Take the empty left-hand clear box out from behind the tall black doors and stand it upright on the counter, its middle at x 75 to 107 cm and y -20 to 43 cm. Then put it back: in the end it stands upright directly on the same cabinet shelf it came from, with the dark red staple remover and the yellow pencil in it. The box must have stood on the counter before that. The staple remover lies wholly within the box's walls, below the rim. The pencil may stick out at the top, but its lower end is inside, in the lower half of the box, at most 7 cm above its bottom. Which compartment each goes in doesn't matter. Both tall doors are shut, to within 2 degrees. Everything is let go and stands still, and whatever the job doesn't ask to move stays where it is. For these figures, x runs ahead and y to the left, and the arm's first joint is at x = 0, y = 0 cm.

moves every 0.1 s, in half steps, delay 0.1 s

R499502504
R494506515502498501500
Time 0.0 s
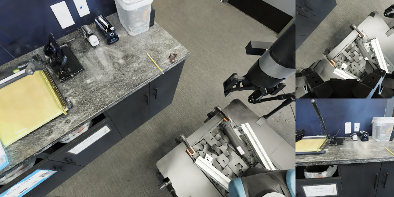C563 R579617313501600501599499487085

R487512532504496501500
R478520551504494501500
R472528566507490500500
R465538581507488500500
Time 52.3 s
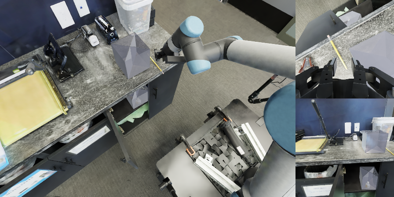C563 R519664392470591528406476477030

R514560512512458469500
R510552510509464474500
R510542507507472480500
R505528503504482488500
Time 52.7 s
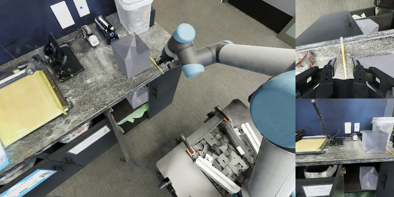C563 R521674393480594529412496452030

R502514501502492494500
R499508502
R499506502
R499506502
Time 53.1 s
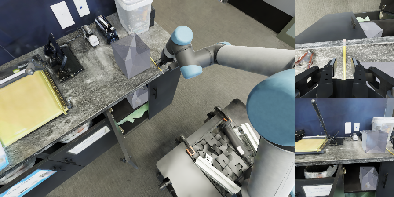C563 R522676394482594529415500447030

R500506500
R500504500
hold
hold
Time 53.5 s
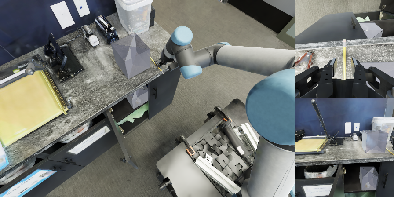C563 R522677394482594529415500447030

hold
R500510500500500500493
R500518500500500500493
R501524498500500500494
R501522498
R500520497
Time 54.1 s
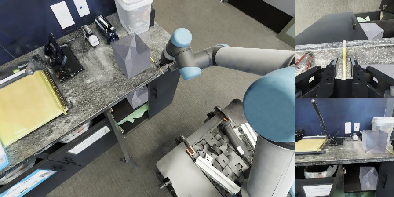C563 R522679394482594529415500447023

R501518498500500500493
R501518496500500500493
R502516497500500500493
R501516498
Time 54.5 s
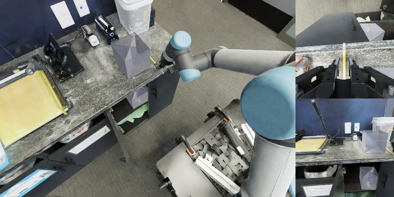C563 R521682394482594529415500447017

R501514498
R501514498
R502512497
R502510497
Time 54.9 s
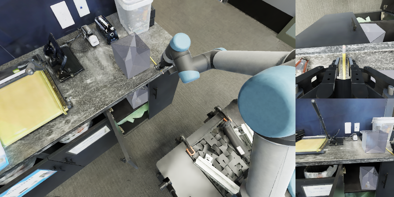C563 R521684393482594529415500447017

R502510497
R501508498
R501508498
R501506498
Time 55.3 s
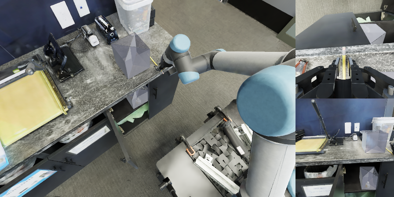C563 R521686393482594529415500447017

R501506498
R501508498
R501508498
R501508498
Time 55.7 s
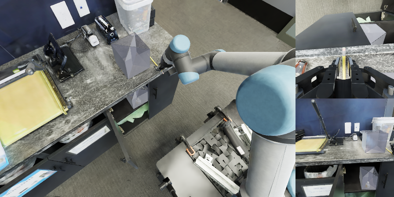C563 R521686393482594529415500447017

R501508498
R501508498
R501508498
R502508497
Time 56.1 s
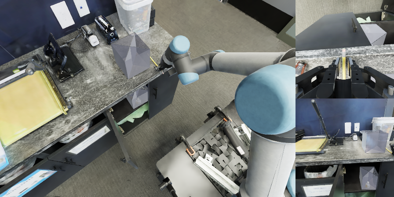C563 R521687393482594529415500447017

R502506497
R501506498
R501504498
R501504498
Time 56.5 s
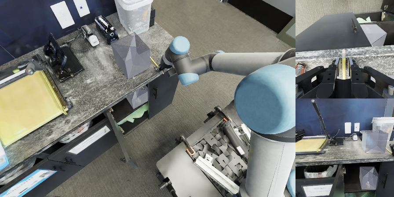C563 R521688393482594529415500447017

hold
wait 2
R500498500500500500494
R500496500500500500494
R500496500500500500484
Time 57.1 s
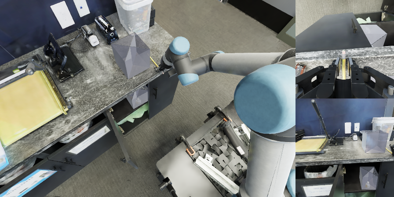C563 R522688393482594529415500447014

R500496500500500500489
R500496500500500500490
R500496500500500500493
R499496502500500500493
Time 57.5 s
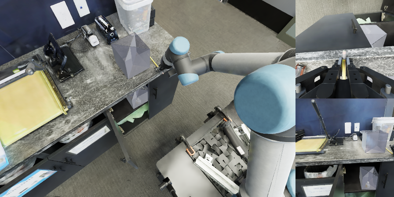C563 R522689393482594529415500447007

R499496502500500500493
hold
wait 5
R500488500
R500476500
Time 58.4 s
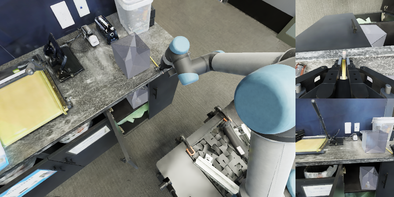C563 R522688393482594529415500447007

R500466500
R500466500
R500476500
R500476500
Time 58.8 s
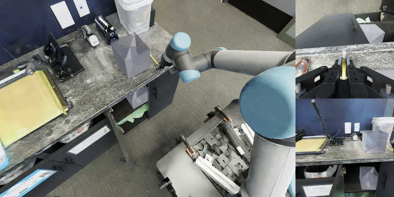C563 R522683393482594529415500447007

R499474502
R499466502
R499466502
R500476500
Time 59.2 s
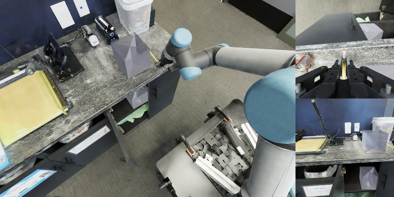C563 R522678393482594529415500447007

R500488500
hold
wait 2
R498484506
R490438517499504504493
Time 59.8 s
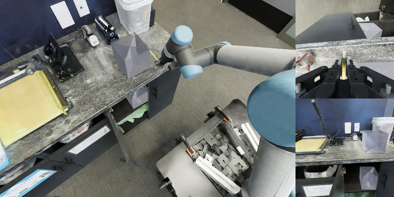C563 R521675393482594529415500447007

R482376529500508507493
R478316534497512510493
R481278526497514510493
R487262511499516512493
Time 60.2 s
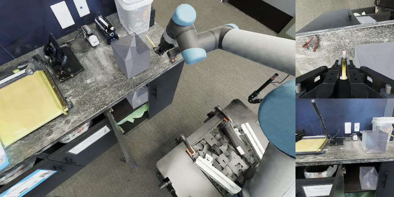C563 R518652398480594529413496452007

R495274494499516512493
R500312483499512509493
R502376484498508506493
R503444492
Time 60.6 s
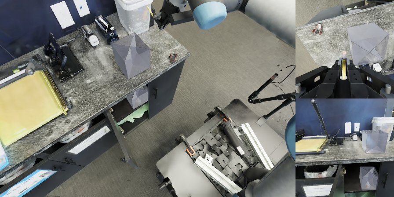C563 R517614397476592530409490460007

R501488498
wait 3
R499500502
R496500502499502504493
R493502507498508506493
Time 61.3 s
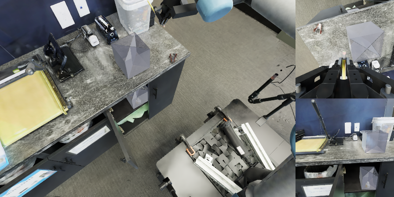C563 R517610396476592530409489461007

R487504511497514510493
R482504514495518514493
R477506515494520518493
R474508519493524520493
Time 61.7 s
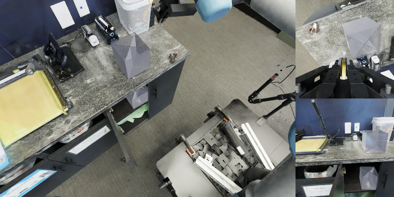C563 R515609397472591531407482469007

R472508522491528523493
R468508524489532526493
R464508526486532530493
R463506528486534530493
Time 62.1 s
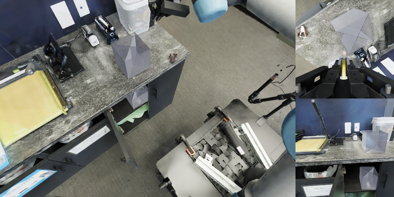C563 R509609401464588532407466487007

R462506529484536533493
R462504529483538534493
R460504528479538537493
R460504528476538537493
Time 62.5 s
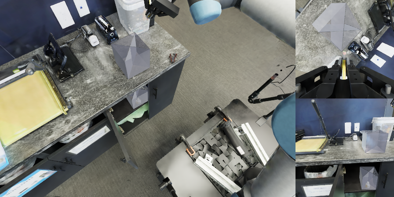C563 R502608405453582533416447511007

R459504527473538537493
R459502527472538539493
R460500525471536541493
R463500525468536541493
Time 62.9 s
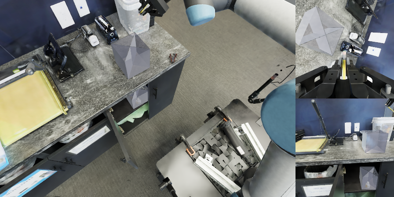C563 R494607409442574533436433539007

R464500523467534540493
R465500522465532539493
R467502518463530538493
R468502517461528538493
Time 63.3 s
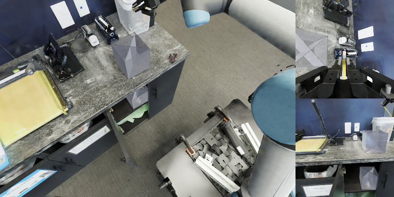C563 R488606412431565532465431563007

R470502515462526537493
R472500512462522537493
R476500510461520534493
R477502508460518533493
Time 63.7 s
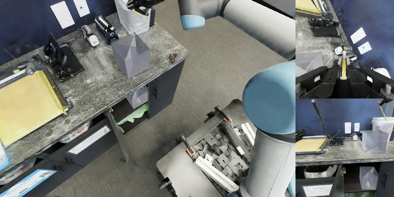C563 R482604414422555529491443582007

R480502508462516529493
R481504506463514528493
R484504506464512526493
R485506504464512523493
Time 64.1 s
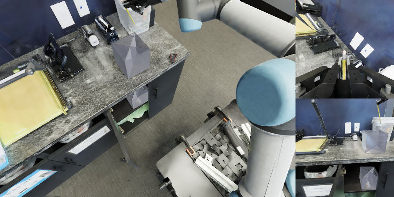C563 R478603414415545525509464593007

R488506504468510521493
R490506503470508518493
R493506503474506516493
R494508501476504513493
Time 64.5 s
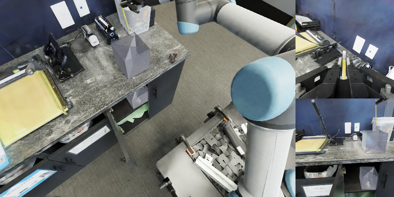C563 R476602413410538522517485597007

R494508501480504511493
R496510502484502508493
R498510503488502506493
R499510504492500504493
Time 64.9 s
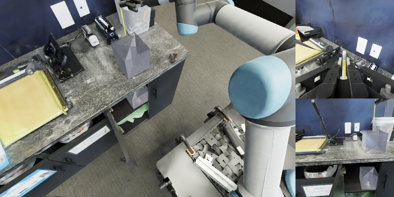C563 R475602413408535520520497598007

R501510506
R501510506
R501510506
R501510506
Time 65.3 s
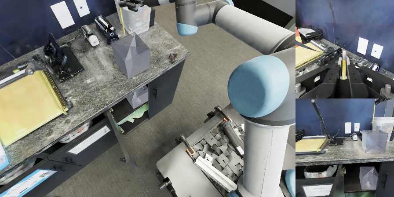C563 R474602413408534519520500598007

R502508504
R500506503
hold
hold
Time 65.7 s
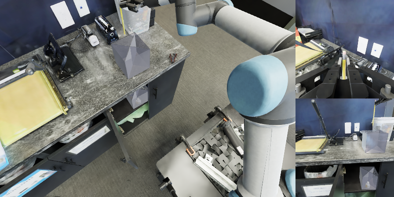C563 R475603413408534519520500598007

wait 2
R497586508495500497493
R494744513485500490493
R493724510487500491493
R497704498487500491493
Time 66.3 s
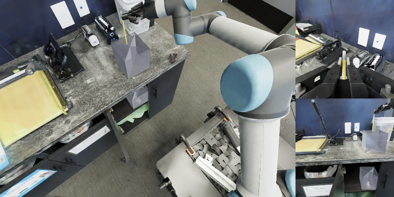C563 R474626415409538517520504598007

R499582494495500497493
R499564494
R497500498
R497500498
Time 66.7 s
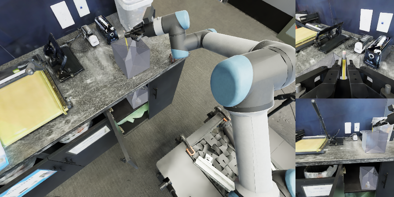C563 R474644415410541516521507598007

R497500498
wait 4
R497506500498500499493
R499512502497500498493
R498516503495500497493
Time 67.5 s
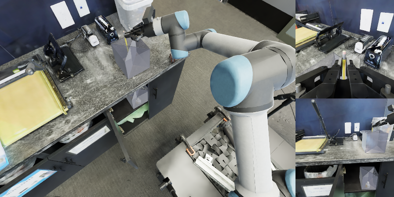C563 R474644415410541516520508598007

R498516503495500497493
R497516505
R498514503495500497493
R499510504
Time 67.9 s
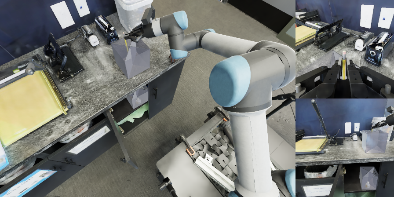C563 R473647415411543514521510597007

R499504502498500499515
R499500502500500500515
R500500500500500500515
R500502500500500500506
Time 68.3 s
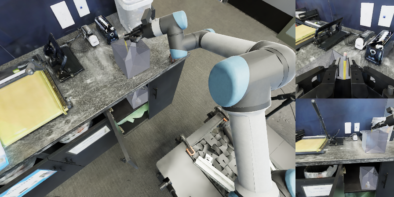C563 R473648415411544514521511597019

hold
hold
hold
hold
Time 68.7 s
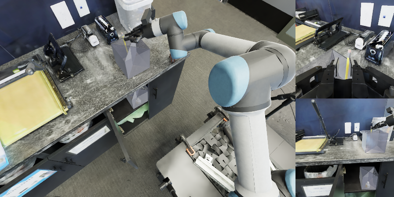C563 R473648415411544514521511597021

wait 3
R507490500
R514480498
R520470497
R517470497
R513476499
R507484500
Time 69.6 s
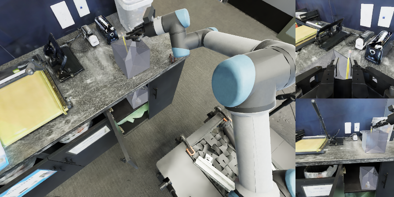C563 R475645415412545514521511597021

R504488501
R503488502
R503488502
R503490502
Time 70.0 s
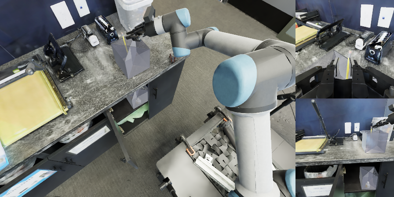C563 R476645415411544514521511597021

R502494501
hold
hold
hold
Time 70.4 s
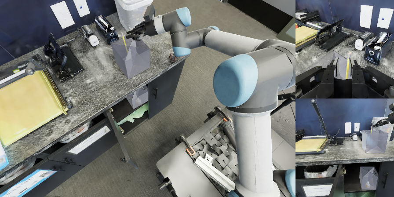C563 R476644415411544514521511597021

R509500494
R533504477506500499500
R564510455512500496500
R581514438516500494500
R581512435515498496500
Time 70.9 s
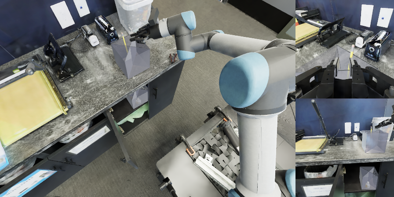C563 R483645410412545516521506598021

R558508450510498497500
R527504475
R506502495
hold
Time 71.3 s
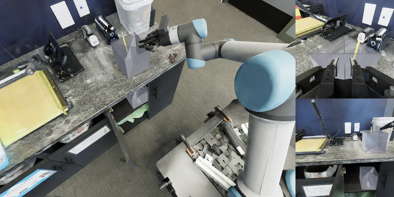C563 R492646402413545517520501598021

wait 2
R493512503
R486522502
R483526503
R484528501
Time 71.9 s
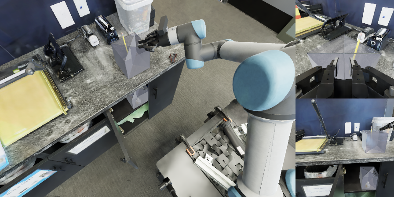C563 R491648402413545518520500598021

R484528501
R487528501
R489522502
R492520501500502500494
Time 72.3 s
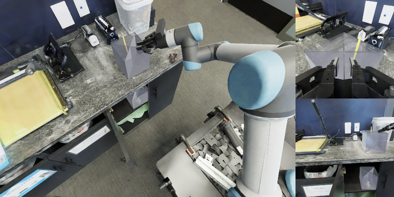C563 R489651403413545518520500598021

R490520500500502500494
R491516499500500500490
R492512497498498499495
R494508498498498499490
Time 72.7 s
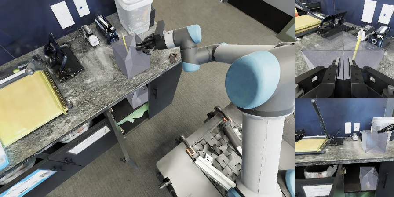C563 R489653403413545519521499598013

R494510498498500499494
R494508498498500499491
R494508498
R496506499498500499494
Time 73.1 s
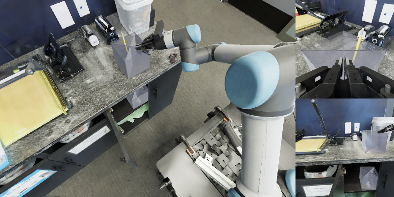C563 R488653403413545518521500598004

R498504499
R498504499
R498504499
R500504500
R500504500
R500504500
R500504500
R500504500
R500504500
R500504500
R500500500
R500494500
R498484496508496496497
